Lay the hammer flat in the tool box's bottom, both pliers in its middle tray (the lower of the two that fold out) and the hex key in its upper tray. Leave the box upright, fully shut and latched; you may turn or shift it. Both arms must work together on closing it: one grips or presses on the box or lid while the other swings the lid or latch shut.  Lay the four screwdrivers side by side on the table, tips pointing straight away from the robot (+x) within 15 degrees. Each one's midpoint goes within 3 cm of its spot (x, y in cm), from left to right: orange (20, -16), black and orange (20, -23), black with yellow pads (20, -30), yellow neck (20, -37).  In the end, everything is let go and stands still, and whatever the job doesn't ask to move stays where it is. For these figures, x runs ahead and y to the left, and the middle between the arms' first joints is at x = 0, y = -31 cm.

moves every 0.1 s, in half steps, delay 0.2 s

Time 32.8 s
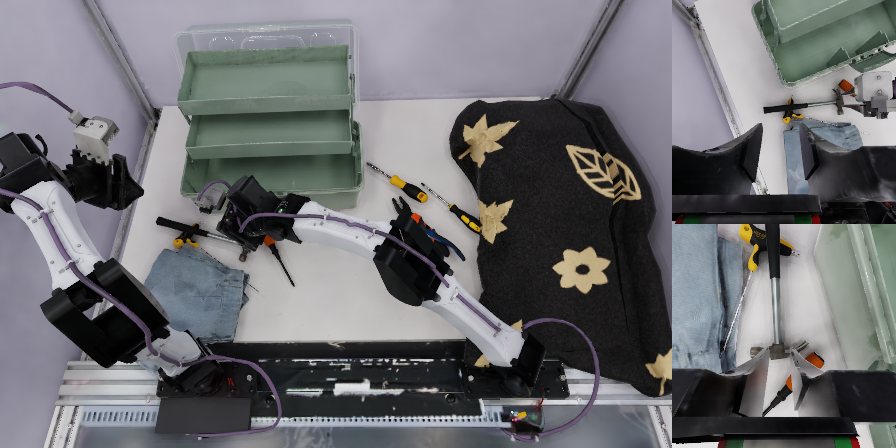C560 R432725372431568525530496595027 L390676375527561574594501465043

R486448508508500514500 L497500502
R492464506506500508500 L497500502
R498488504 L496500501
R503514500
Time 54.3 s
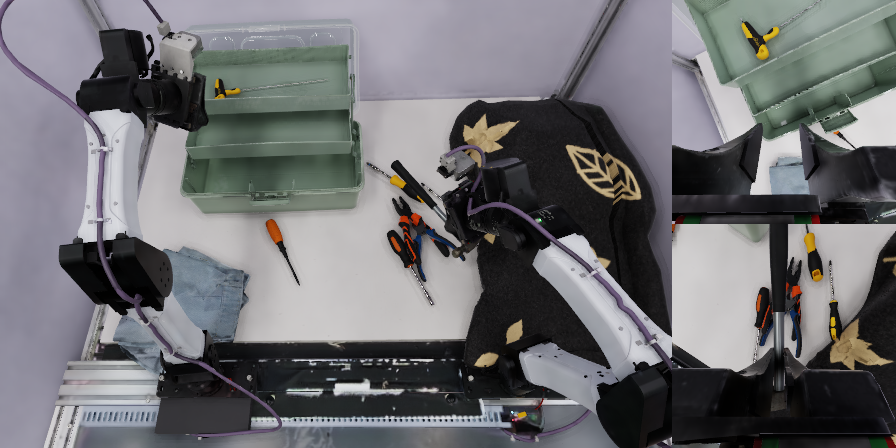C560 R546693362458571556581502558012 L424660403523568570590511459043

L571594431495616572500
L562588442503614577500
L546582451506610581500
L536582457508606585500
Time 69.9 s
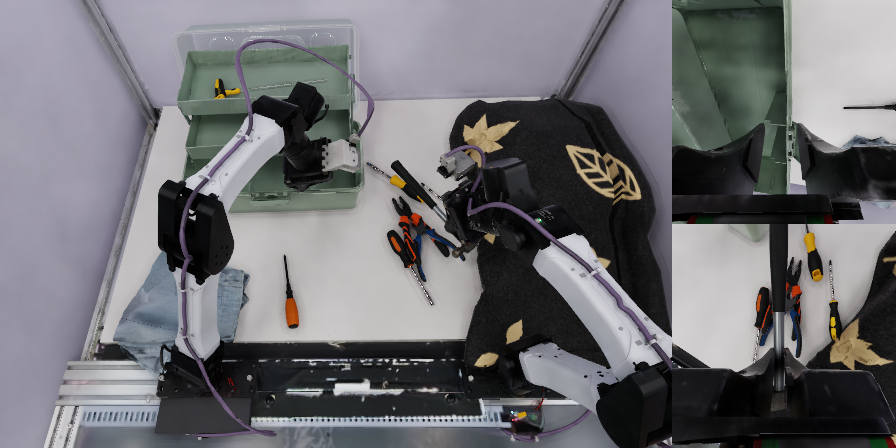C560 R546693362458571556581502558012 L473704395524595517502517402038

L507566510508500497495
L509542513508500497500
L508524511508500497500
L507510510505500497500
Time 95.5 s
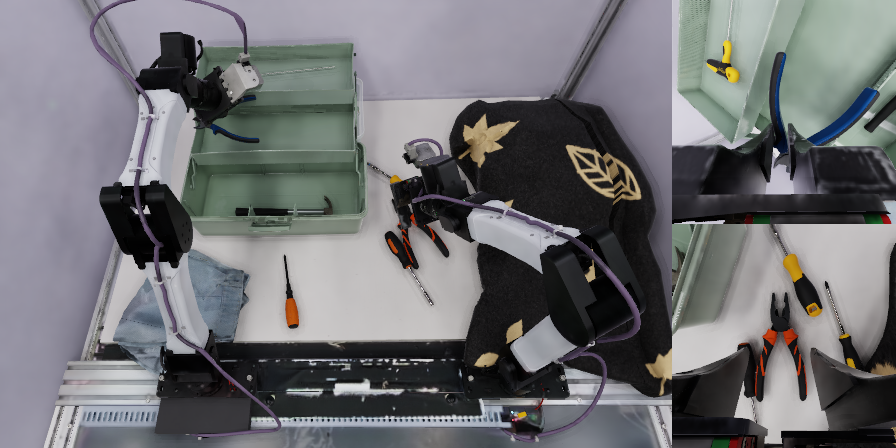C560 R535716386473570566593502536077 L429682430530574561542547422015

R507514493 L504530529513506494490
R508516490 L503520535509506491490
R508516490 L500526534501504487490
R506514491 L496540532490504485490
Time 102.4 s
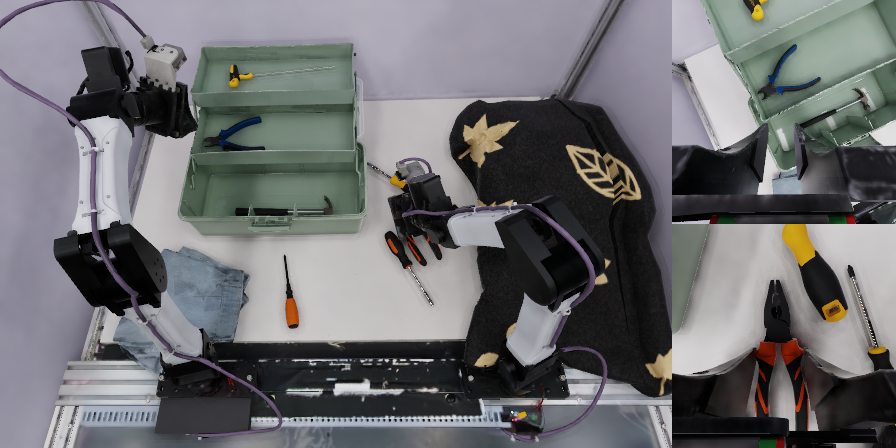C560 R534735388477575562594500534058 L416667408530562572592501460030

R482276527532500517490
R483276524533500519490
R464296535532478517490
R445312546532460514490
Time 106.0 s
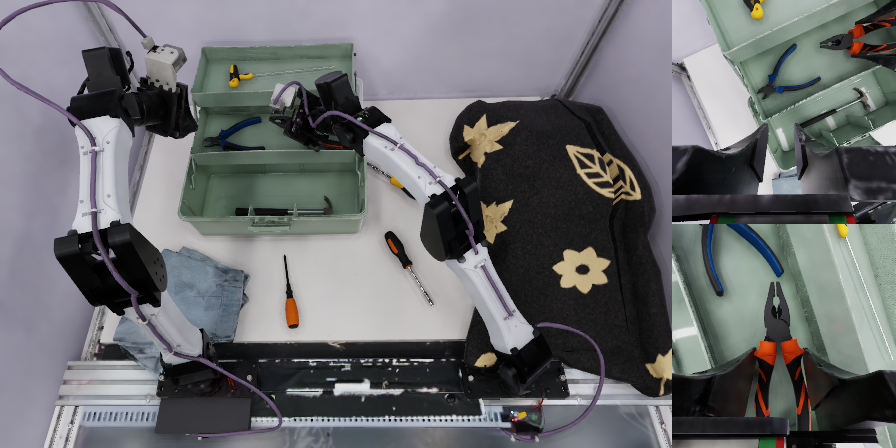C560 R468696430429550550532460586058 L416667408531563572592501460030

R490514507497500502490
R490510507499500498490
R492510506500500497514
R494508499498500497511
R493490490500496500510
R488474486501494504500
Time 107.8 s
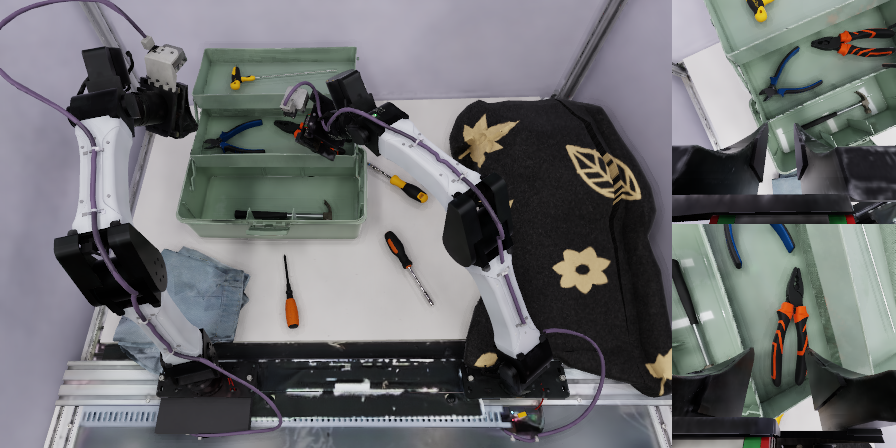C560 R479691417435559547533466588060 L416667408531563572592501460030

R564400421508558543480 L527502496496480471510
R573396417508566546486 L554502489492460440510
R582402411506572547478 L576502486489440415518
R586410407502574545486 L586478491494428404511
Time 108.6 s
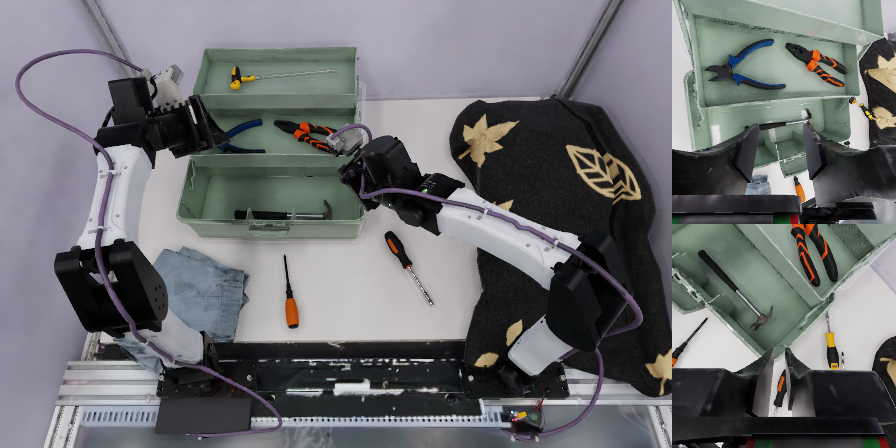C560 R502686378451557566574486566011 L431675401534558574588454495056

R486510473489582596500 L565460520499410398518
R451536496488586611500 L561458523500410400511
R425538511489588627500 L552460539504418412512
R412530521493590639500 L547464553507424424506
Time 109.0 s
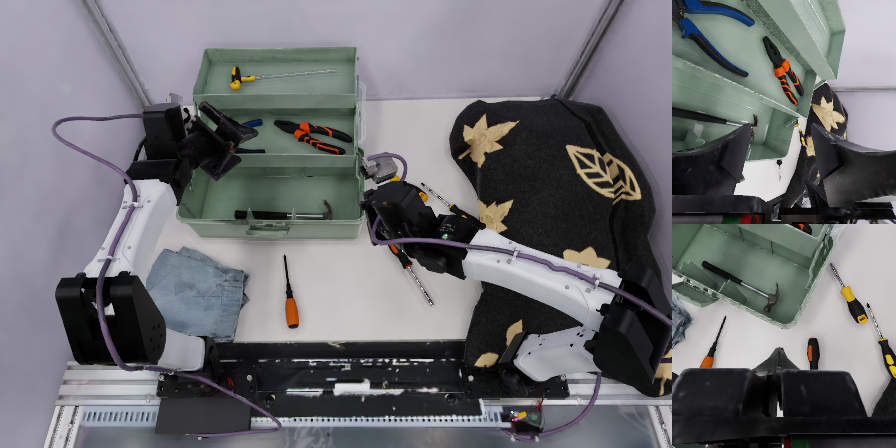C560 R507692363460555574591511541000 L446675399529550581555422529076

R408518523494592648500 L538444586519438443500
R407506524497594652500 L537432611527448459500
R413496529498592650500 L535450627526458474500
R424494534499588645500 L537452628527462483500
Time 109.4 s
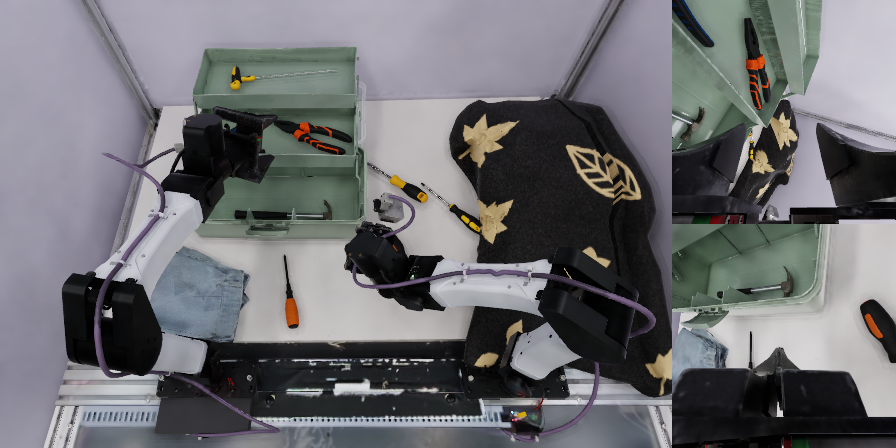C560 R495710358466548581584554503000 L459674403521544587518411541084

R450486557503570615500 L534458618528468488500
R469472581508552587500 L528470610525472490500
R480456600513536564500 L511490595520476493500
R488456611513526547500 L497508586517480496500
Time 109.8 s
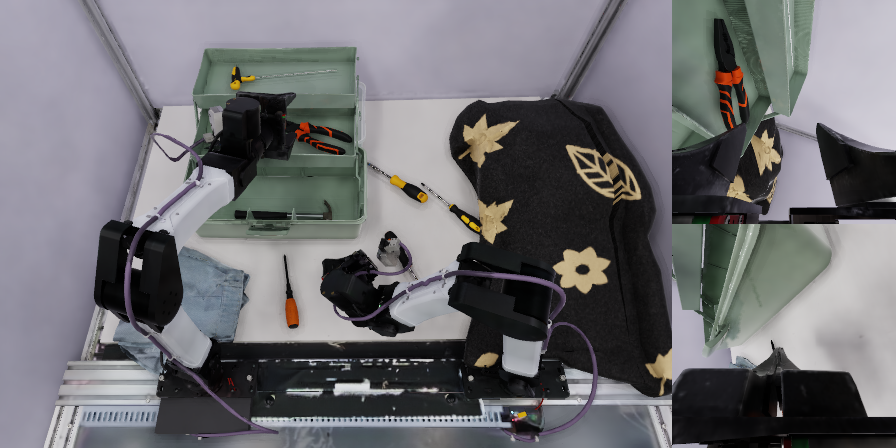C560 R485724357475540588549584476000 L468676420514540591508408539084

R492460586513518532500 L486528571510484498500
R490460556510512525500 L483542566506488498500
R485454530511506522500 L484518550509490499500
R483450524512504521500 L485488538512490496500
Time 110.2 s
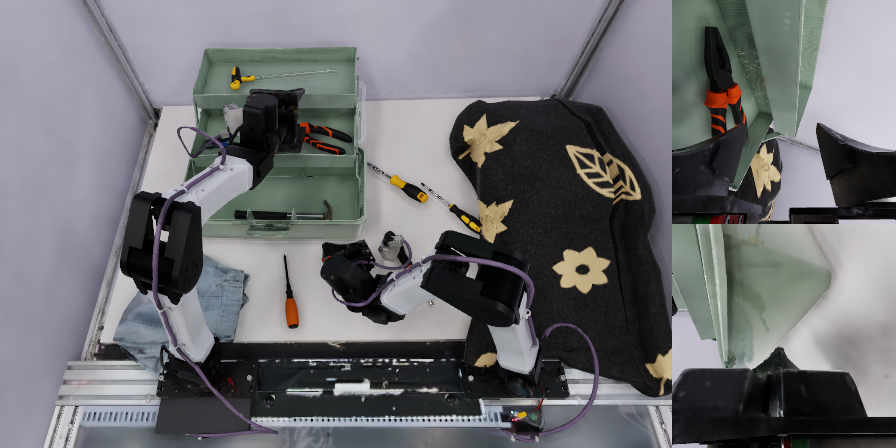C560 R486726369480537591535589471000 L471685430510540591506408540084

R483452524512506521500 L484466523515490497500
R484452523511506519500 L488458521515492497500
R487454524510506518500 L487460519515492497500
R489460522509506516500 L488462518513492498500
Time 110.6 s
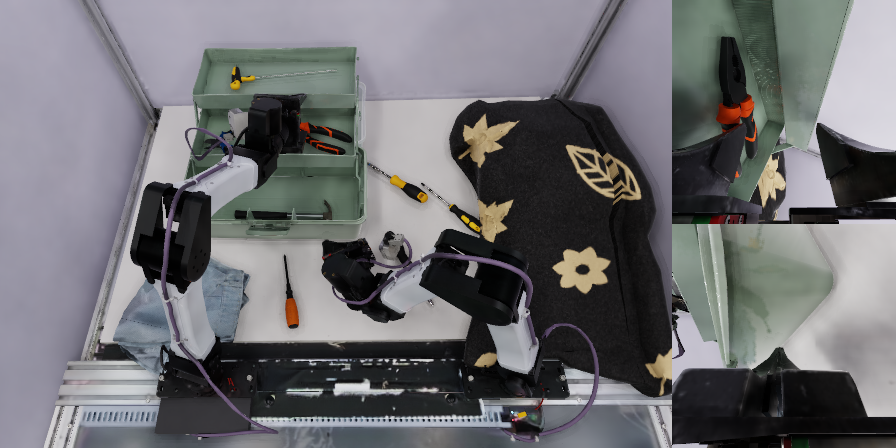C560 R485725369480536591533590472000 L470691433509542591506409541084

R493468517509506513500 L490466517513492498500
R498478511506504508500 L488474514509492499500
R504488509503504505500 L490486507504494499500
R506498505 L492498503
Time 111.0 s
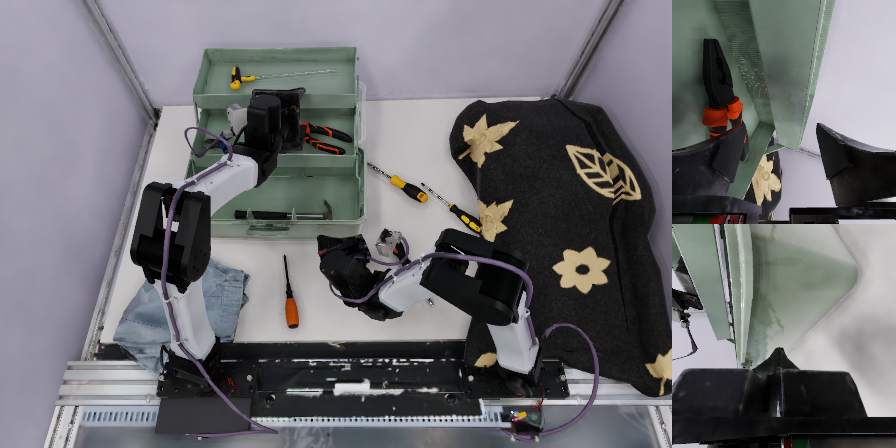C560 R483721371478532592527593474000 L470687435508537593504407537084

R508500504 L497504500
R506502501 L502504499
R504502499 L502504499
R503504500 L502504499
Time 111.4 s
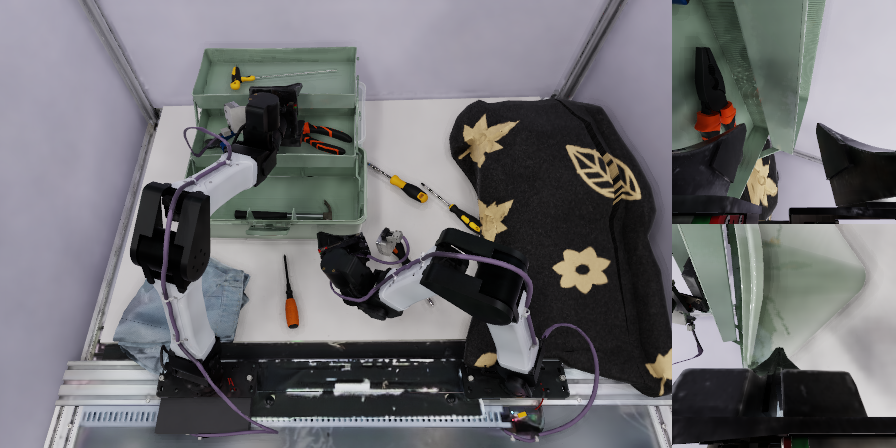C560 R483720372478530593525594475000 L469685436506535593503406535084

R502504499 L503504498
R502504499 L502504499
R502504499 L503506498
R502504499 L502506499
L502506499
R502504499 L502506499
R502504499 L502506499
L502506499
R500504497 L502506499
L502504499
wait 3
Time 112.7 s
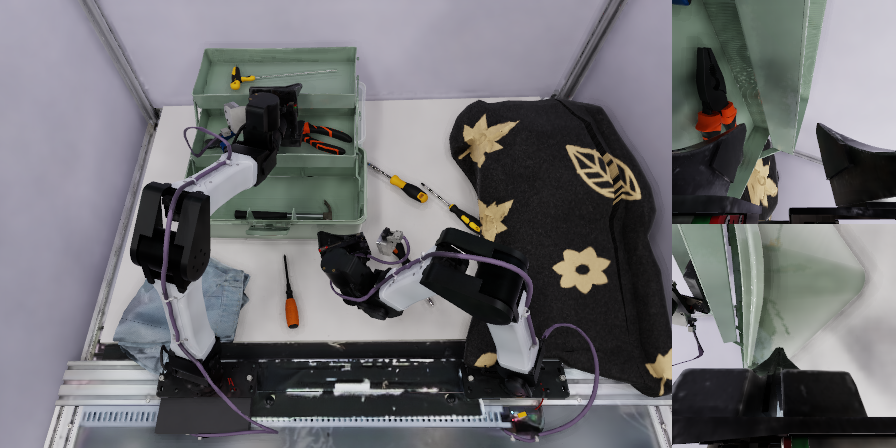C560 R483720372479530593525594475000 L469686436505536593503407535084

hold
R502504499
R499502506500502497500 L502502513504502499500
R498502511 L504504529509502499500
R495502518500504497500 L503506542514504500500
R493500525502506499500 L502502548519504499500
R491496521 L500492549523504498500
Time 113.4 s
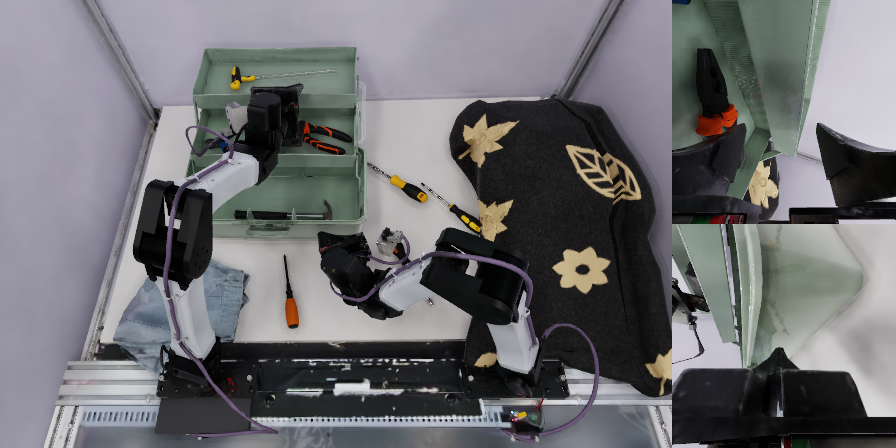C560 R483720372479530593525593475000 L469688438506536593503407536084

R493496515 L501478550526504499500
R497494510 L504470537523504498500
R496494508 L502466520519504499500
R496496508 L499468508514504500460
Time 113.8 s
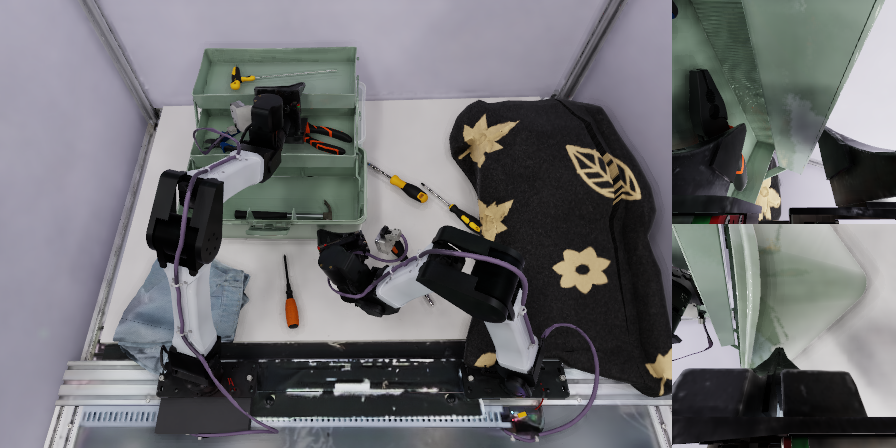C560 R483721374481531593525593475000 L470692445507532595503405531084

R496494508 L499470506513502501460
R496494508 L498474504511502502460
R497496507 L497484502507502503460
L496488501507502503460
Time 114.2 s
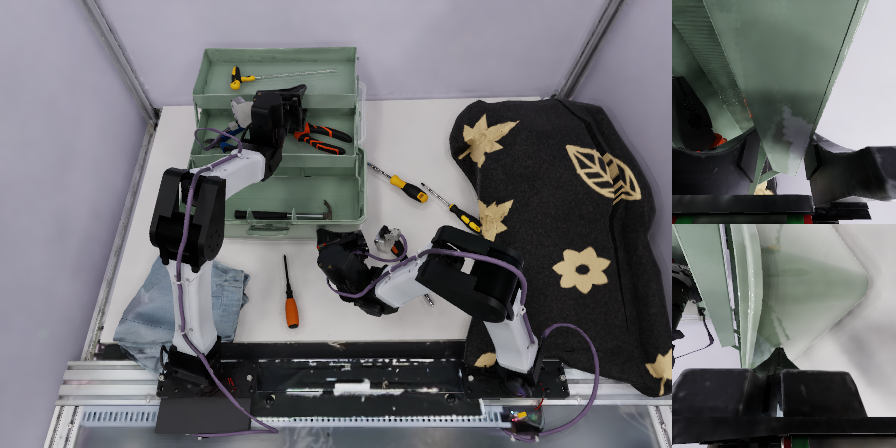C560 R482720374481530593525594475000 L470690447508527596502404527045

L497488500507502503460
L497488500507502503460
L497488500507502503490
L497490500507502503490
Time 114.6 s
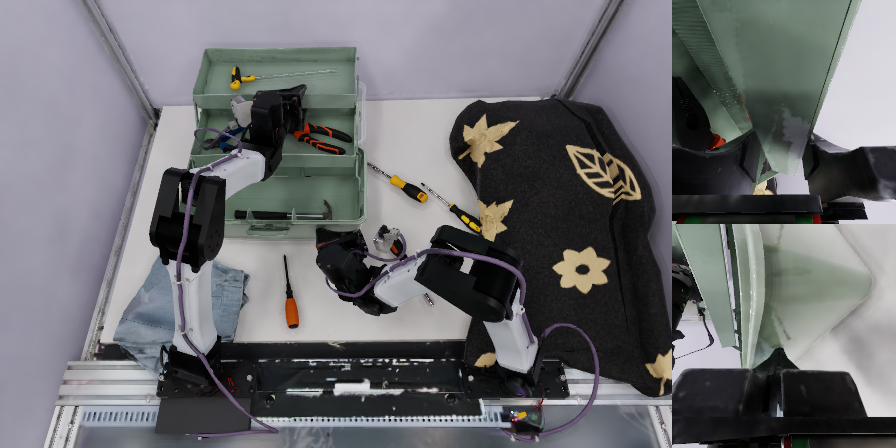C560 R482720375481530594525593475000 L470689447508527596502404527043

L497490500
L497490500
L497490500
L497490500
L497490500
L497490500
L497460485507502503490
R500498503 L497428468508502501490
R501496504 L496416449508502501490
R501496504 L495402430508502501490
R502496506 L497402416508504501490
R503496508 L500408410508504501490
R506496508 L502418406508504501490
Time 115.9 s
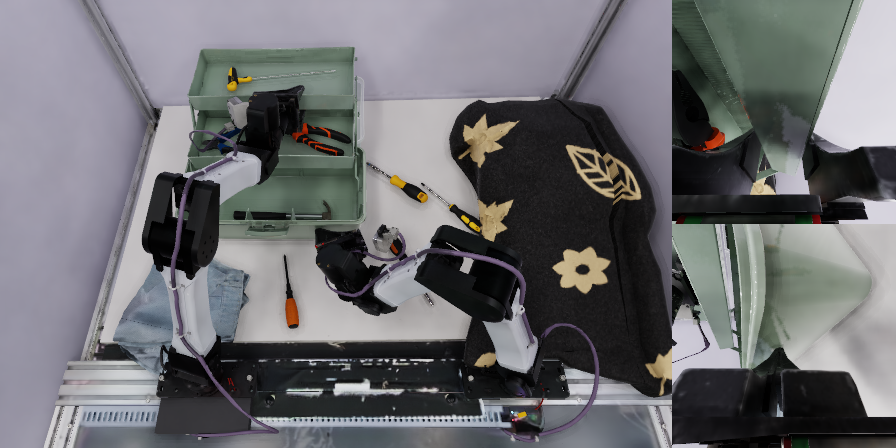C560 R482720375481530593526593475000 L469686442509527596502404527043

R507498510 L503426403508506501490
R507498510 L503438403510504503490
R507498510 L503446403510504503490
R508496511 L504456402510504503490
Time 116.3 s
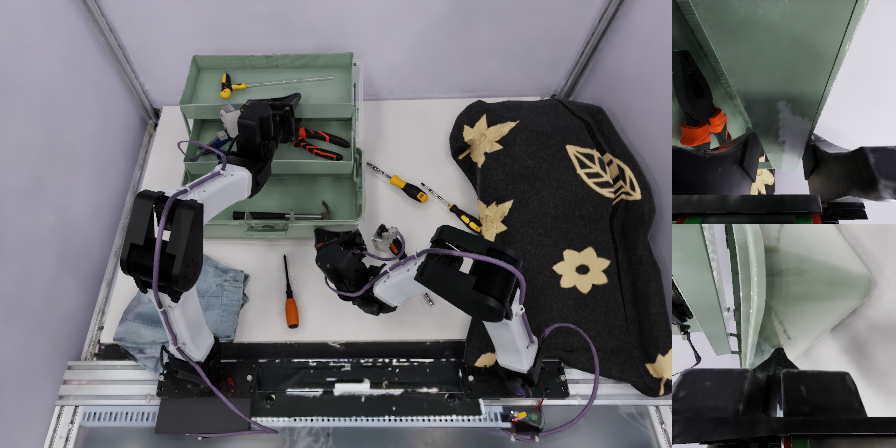C560 R481720375480531593526593475000 L469681430511527596502404527043

R511494512501506502500 L503462403510504503490
R515492514501508502500 L509476401508506504490
R516492516502510503500 L517486400508510504490
R519488521504512502500 L526502398505512504490
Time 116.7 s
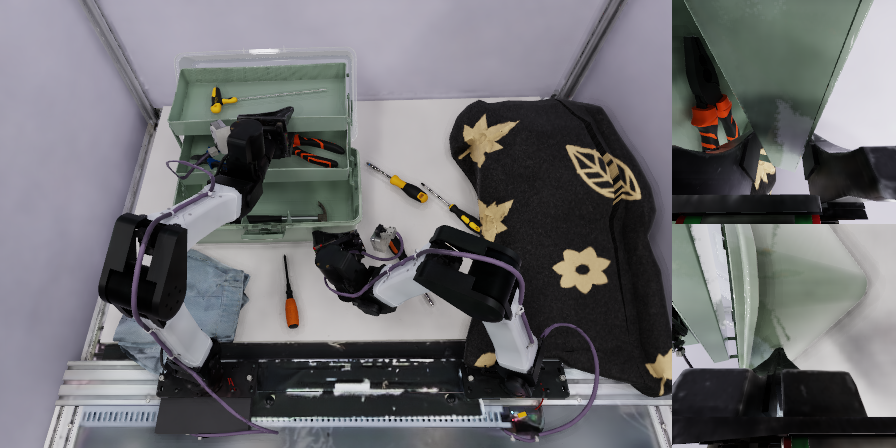C560 R480721373477532592527593474000 L465680419509526596501403526043

R522486524505514504500 L533516398503516505490
R523484525505514504500 L537514420501518504490
R524484527505514504500 L539508444499516506490
R524484527505514504500 L536502465499516506490
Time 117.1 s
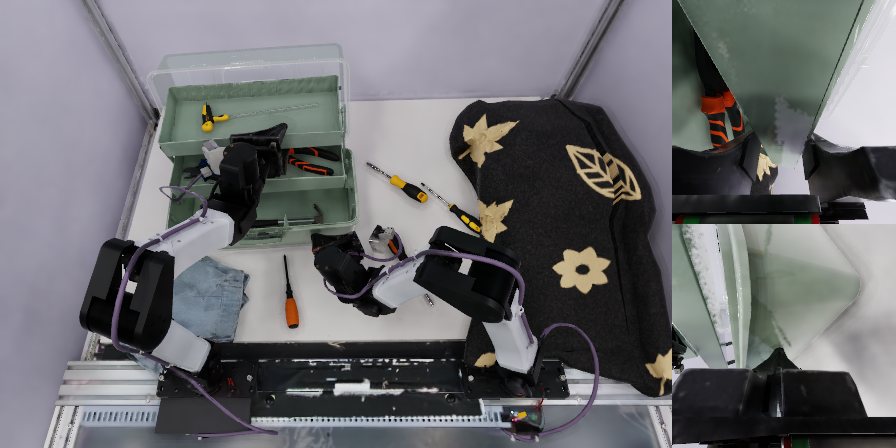C560 R479722372476533591529592474000 L463681407508523597500403523044

R524484527505514504500 L536498475499514506490
R524484527505514504500 L536498475499514506490
R524484527505514504500 L536498475499514506490
R523484525505514504500 L536498475499514506490
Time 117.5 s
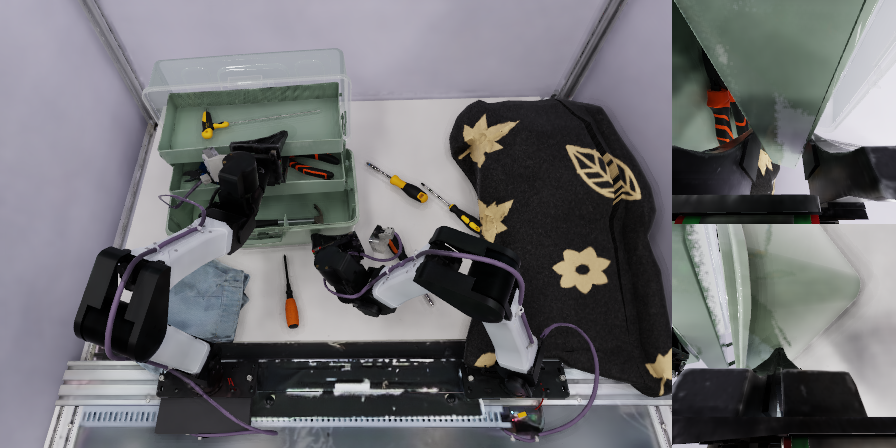C560 R479722372476533591529592474000 L463682405508523597501403523044

R524484527505514504500 L536498475499514506490
R515494511506516505500 L519494489501508502490
R505506494506516505500 L502490503502500499490
R505508494506516505500 L503494500502500499517
R505504494506512505500 L504498499500500500517
R503494493505508507500 L506494471500502500517
R499488491504504509500 L503496442
R499488491503504508500 L496490425495502506500
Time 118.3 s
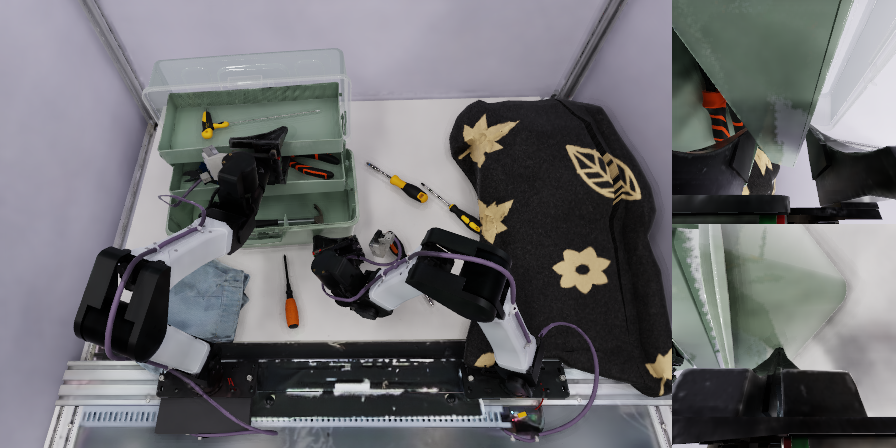C560 R480725373481533593529592474000 L464680405509521597502402521058

R497488492503504508500 L490482424492502516500
R497488492503504508500 L492436454497512544505
R498488494503504508500 L492404481498518570505
R498490494502502506500 L481410504489518599508
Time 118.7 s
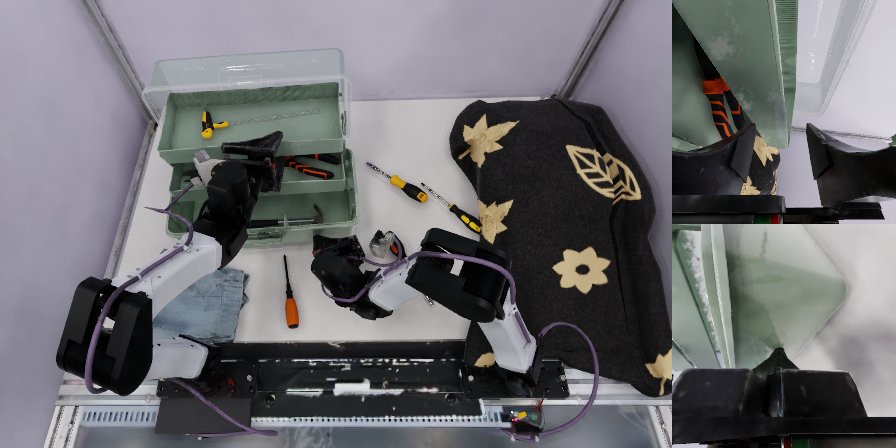C560 R480725373482532593529592474000 L462673396510517598507402516060

R498492497 L469430507483516615505
R498496497 L462472502472514627507
R498498497 L464506501464514633500
L467520501460514634507
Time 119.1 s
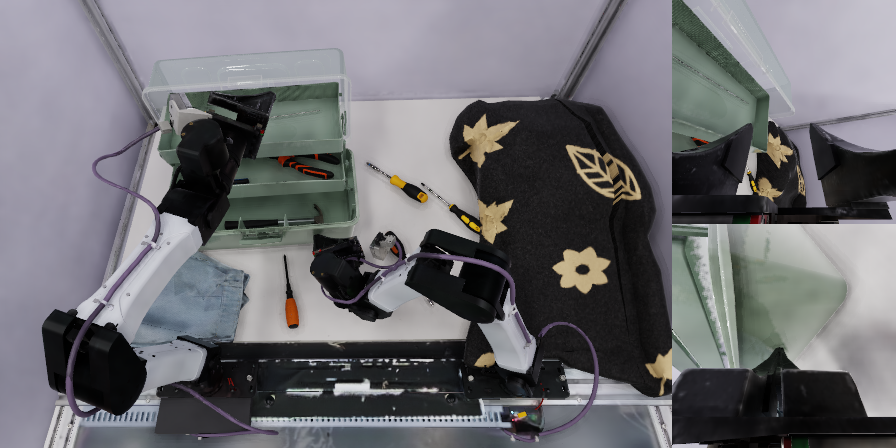C560 R481724373483530594526593474000 L458646398510509599546411504069

L462516498461514632505
L461514503463512621507
L463514509466510607500
L468530525467506585500
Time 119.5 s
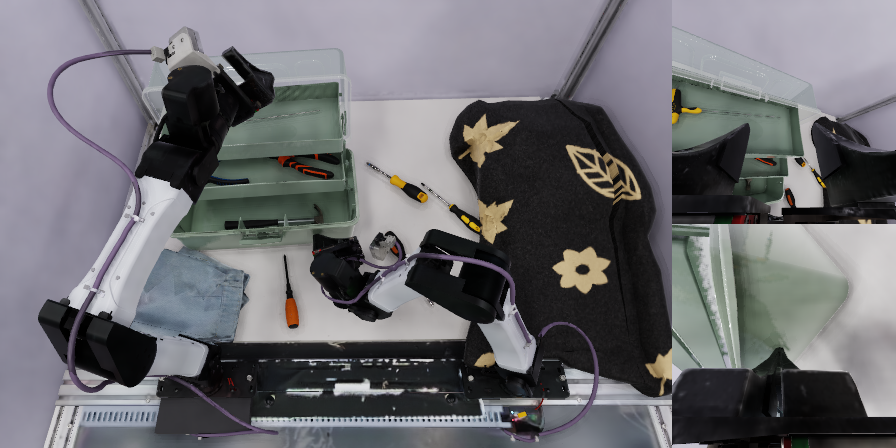C560 R480723372483530594525593475000 L454636402507519598589454502076

L475544534466504566500
L483562549464500543500
L487570558464498525500
L488584562463496514500
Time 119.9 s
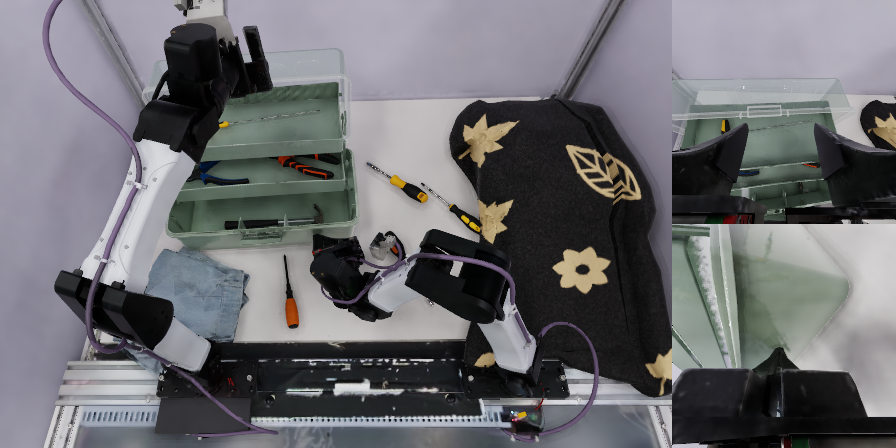C560 R480723372483530594525593475000 L451632409503526597600492499079

L492592562461496508500
L499576533466496504500
L503556505473498500500
L505538479479498498500
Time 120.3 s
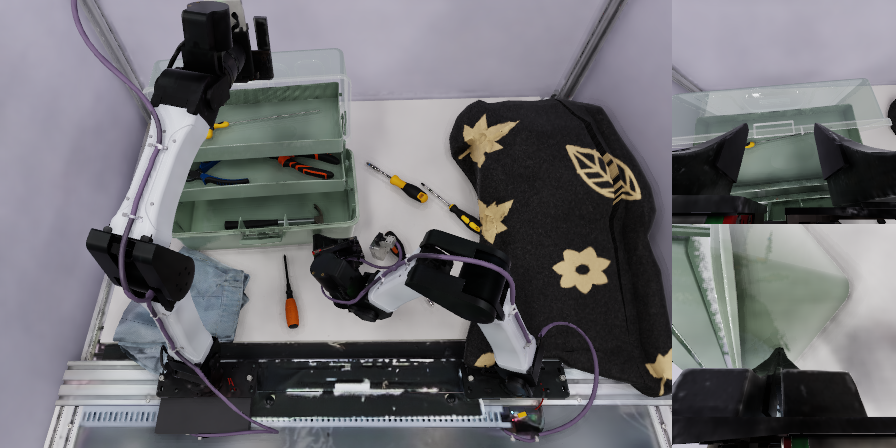C560 R480723372483530594525594475000 L449639423499536593600502500079

L503518473485496496500
L503512476488496496500
L503512476489496495500
L503514480489496495500
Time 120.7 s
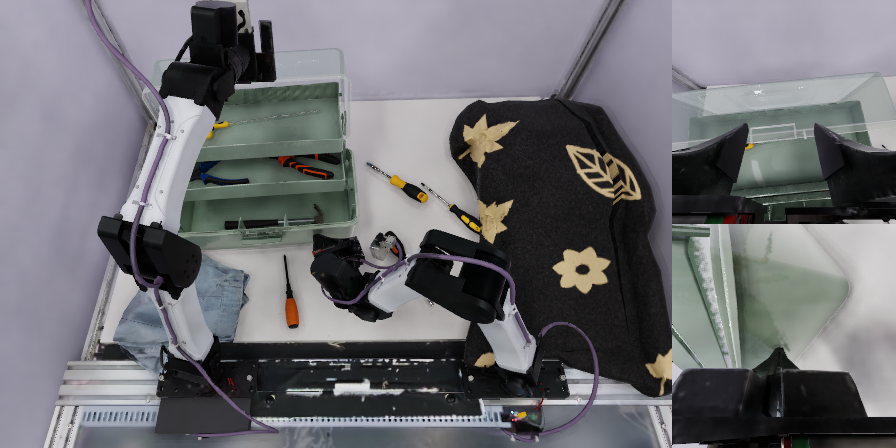C560 R480723372483530594525594475000 L449644424499541591600504499079

L503516483490496497500
L500510486493496497500
L499504491
L499498496
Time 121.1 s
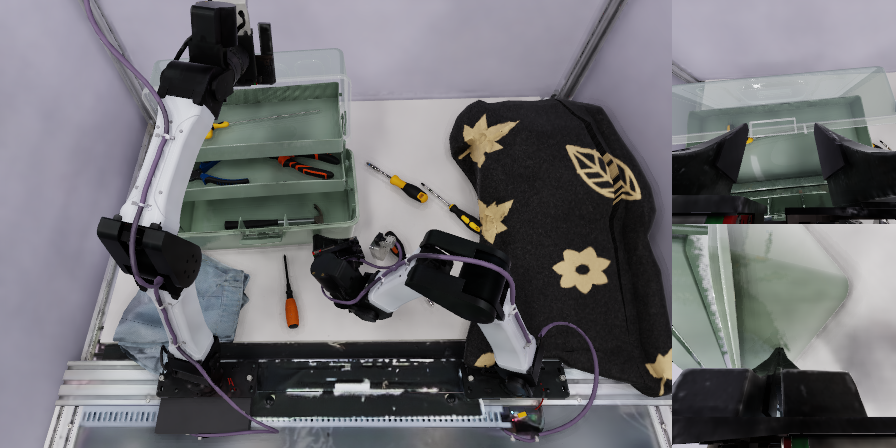C560 R480723372482530594525594475000 L449645423499544590600503500079

L499494498
L499494498
L502494499
L502494499
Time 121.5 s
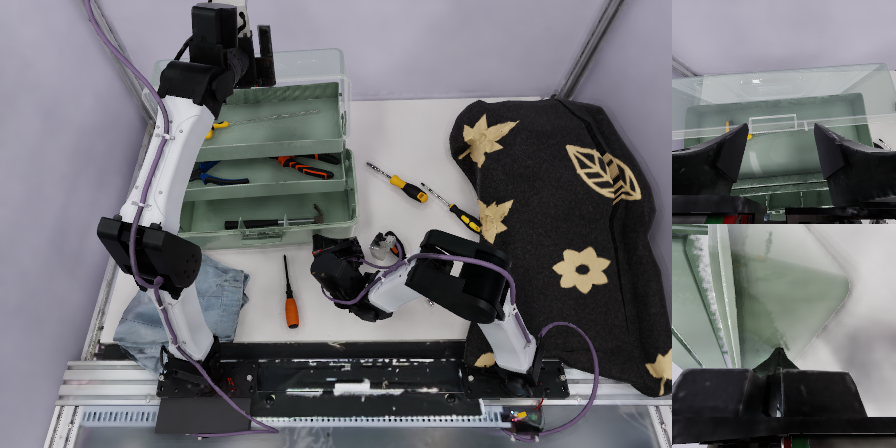C560 R480723372482530594525594475000 L448646422498546589600502501079

L502494499
L502496499
hold
hold
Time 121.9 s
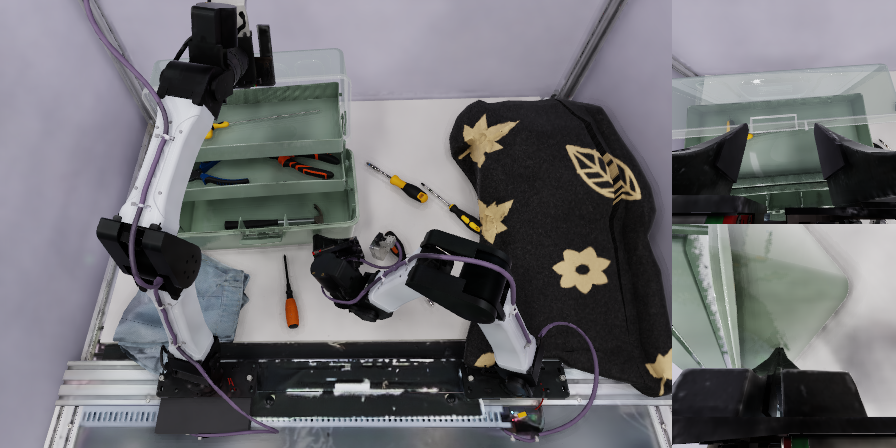C560 R480723372482530594525593474000 L448646422498545589600502502079

L502504503
L502506503
L502506503
L501504504
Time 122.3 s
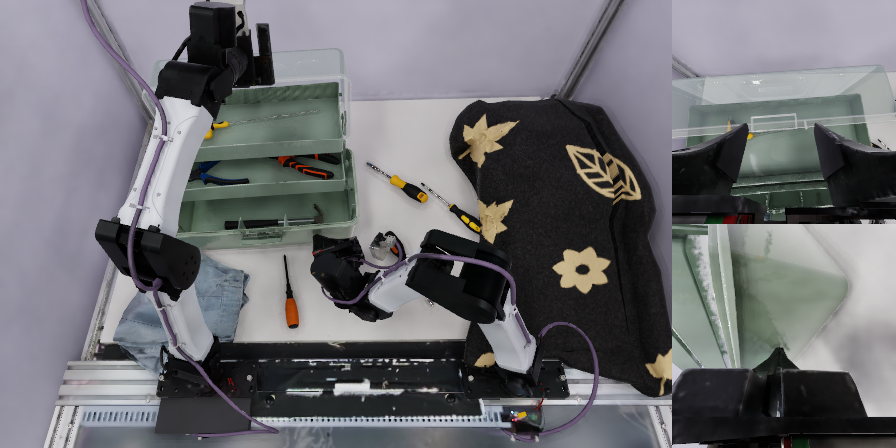C560 R480724372482530594525593474000 L448645421498545589600502502079

L501502504
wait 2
L489512515497494502500
L478520528494488502500
L474530536492484503500
L473542538490484502500
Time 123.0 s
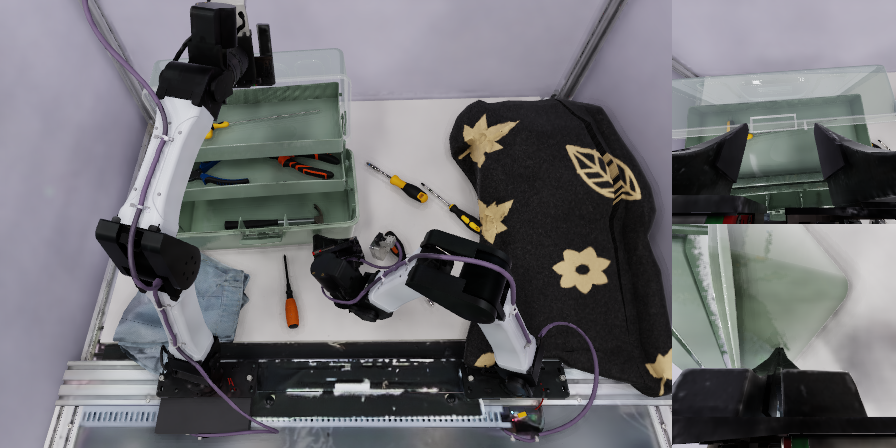C560 R480724372482530594525593474000 L448645422497544590600502502079

L480554524486488500500
L483554514484492499500
L487550506486496498500
L490556502483498497500
